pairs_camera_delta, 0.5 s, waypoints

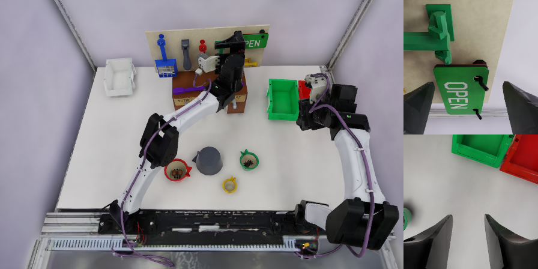R 352 -52 883, -16 -24 96, 97 -23 10, 41. L 125 -323 922, -7 -87 48, -5 -48 -88, 84. Camera 957, -3 -49 -87

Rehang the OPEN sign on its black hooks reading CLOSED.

R: grip=+1 | L: position x=+2 y=-5 z=+11 rotation rx=-1.1 ry=-0.1 rz=+1.5 grip=+1
